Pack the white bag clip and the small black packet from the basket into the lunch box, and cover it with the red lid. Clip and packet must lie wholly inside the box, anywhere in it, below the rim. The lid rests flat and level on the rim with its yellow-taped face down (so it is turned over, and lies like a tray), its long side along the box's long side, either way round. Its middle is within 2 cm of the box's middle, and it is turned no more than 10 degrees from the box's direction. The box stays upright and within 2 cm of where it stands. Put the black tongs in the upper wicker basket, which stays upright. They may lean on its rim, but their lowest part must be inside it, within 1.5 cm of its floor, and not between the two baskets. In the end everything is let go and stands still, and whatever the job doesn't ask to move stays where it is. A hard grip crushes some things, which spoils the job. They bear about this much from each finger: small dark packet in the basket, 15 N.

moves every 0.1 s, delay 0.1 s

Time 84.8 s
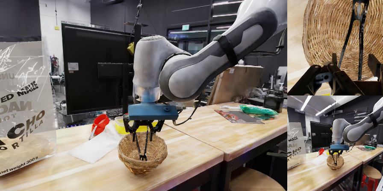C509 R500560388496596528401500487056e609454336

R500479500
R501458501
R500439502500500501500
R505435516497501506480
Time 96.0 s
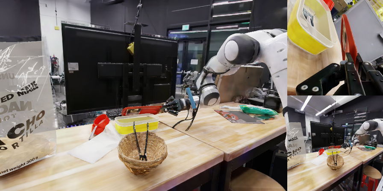C509 R526549488402516491482425563010e598472395

R501450501
R501465502498500497490
R500483503475504494490
R500496504452508492490
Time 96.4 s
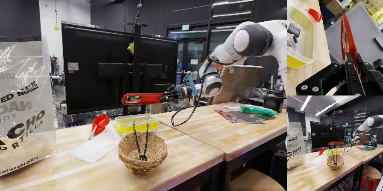C509 R526534487402515490482428567010e601467389

R500502505437511490490
R499503505449509491490
R499503505445510491490
R499503505438511490490
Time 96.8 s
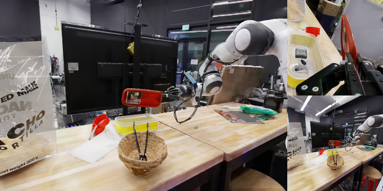C509 R526534487402515490486474596010e601467389

R499503505431512490490
R499503505446510491490
R499502505443510491490
R499502505437511491490
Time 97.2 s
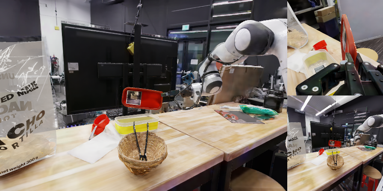C509 R526534487402516490496534594010e601467389

R499502505431512490490
R499502505446509492490
R499502505443510491490
R497504503458504493490
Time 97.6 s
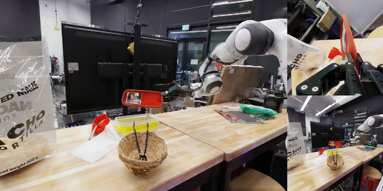C509 R526534487402516490507581558010e601467389

R495506501469499494490
R491510498478490496490
R487514497482484497490
R485519498482479498490
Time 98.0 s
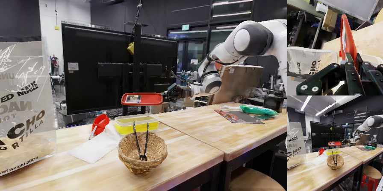C509 R525535484403515482508593535010e600469392

R484523499482477498490
R484524500482475499490
R485525500482475499490
R486524500483474499490
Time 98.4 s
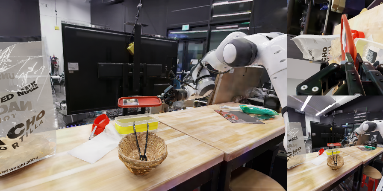C509 R519539480409510460502598520010e597480402

R487524500483474499490
R491526502486478498490
R495527505490483498490
R500526506493487499490
